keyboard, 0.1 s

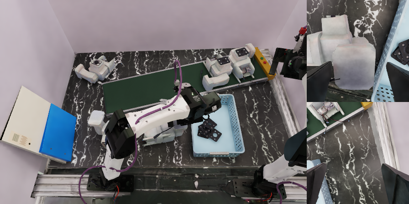R 487 706 557, 19 72 67, 96 0 -28, 89. L 72 815 413, -19 83 52, 97 9 22, 85. Camera 968, -4 85 52, 100 5 0

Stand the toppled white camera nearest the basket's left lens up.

L> a1 f1 x1
